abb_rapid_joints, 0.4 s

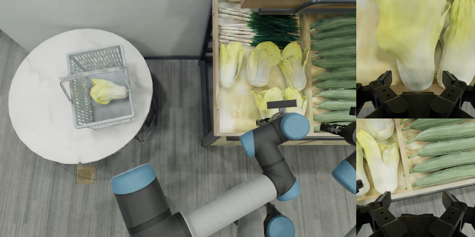R joints -226 -117 108 -100 -82 -35, 379 -426 401, 33 -13 -94, -18 -98 7, 85. L joints -246 -76 87 -118 -80 -68, 429 -250 298, 27 -20 -94, 3 -98 21, 85. Camera 220 139 1197, 23 0 -97, 1 -100 0
T_ROB_R: MoveAbsJ [-226.1,-116.7,108.4,-100.4,-81.6,-35.1], vmax, fine, tool0;
T_ROB_R: g_MoveTo 85.0;
T_ROB_L: MoveAbsJ [-245.7,-75.6,86.6,-118.0,-80.5,-67.8], vmax, fine, tool0;
T_ROB_L: g_MoveTo 84.7;

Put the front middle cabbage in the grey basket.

T_ROB_L: MoveAbsJ [-245.0,-72.9,88.2,-122.0,-80.8,-67.5], vmax, fine, tool0;
T_ROB_L: g_MoveTo 44.6;
